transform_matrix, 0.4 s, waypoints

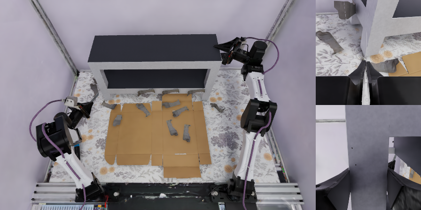R 614 -262 305, 59 81 1, 0 1 -100, 50. L 440 392 109, 93 -36 -1, -35 -92 16, 2. Camera -113 9 977, 52 2 -85, 0 -100 -2
right matrix: 0.810 0.005 0.587 0.614 -0.587 0.007 0.810 -0.262 0.000 -1.000 0.008 0.305; gripper: 0.050
left matrix: 0.066 -0.350 0.934 0.440 0.142 -0.923 -0.356 0.392 0.988 0.157 -0.011 0.109; gripper: 0.002

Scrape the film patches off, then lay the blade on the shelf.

right matrix: 0.818 -0.002 0.576 0.613 -0.576 0.003 0.818 -0.261 -0.003 -1.000 0.002 0.301; gripper: 0.008
left matrix: 0.033 -0.348 0.937 0.497 0.137 -0.927 -0.350 0.380 0.990 0.140 0.018 0.103; gripper: 0.000
